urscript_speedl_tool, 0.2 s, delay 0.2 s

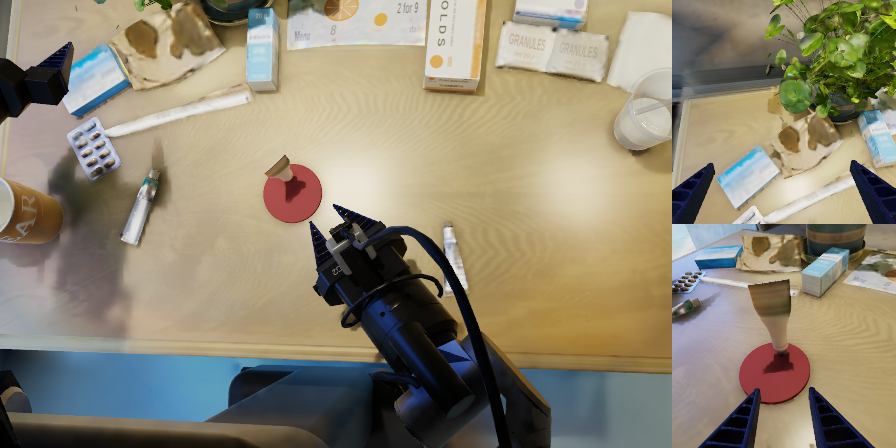R -118 770 111, -58 38 72, 80 9 60, 37. L -432 582 288, 11 59 80, 99 1 -14, 103. Camera 846, -13 98 13, 99 13 0

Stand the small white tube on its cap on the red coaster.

speedl(in_tool([-0.004, 0.051, -0.051, -0.09, -0.18, 0.67]), a=5) # right
rq_move(161) # right
speedl(in_tool([0.000, 0.000, 0.000, 0.00, 0.00, 0.00]), a=5) # left
rq_move(0) # left
